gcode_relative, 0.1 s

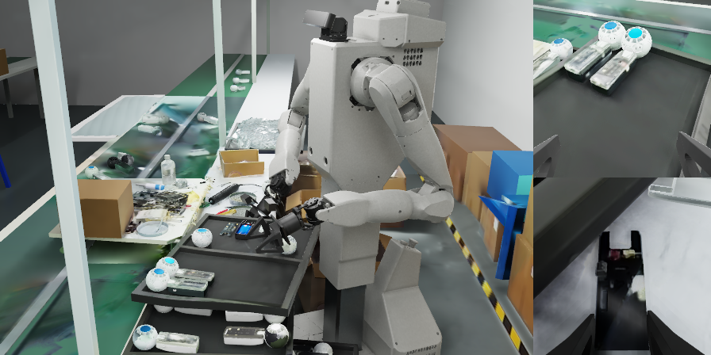R 348 -140 14, 69 15 -71, 13 -99 -8, 40. L 455 241 163, 93 -2 -36, -3 -100 -1, 89. Camera 936 1632 907, -33 -88 -34, -94 35 0

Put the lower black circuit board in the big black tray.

T1 G91 G1 X1.7 Y-18.1 Z5.6 A-0.1 B-0.4 C-0.2 S0.0
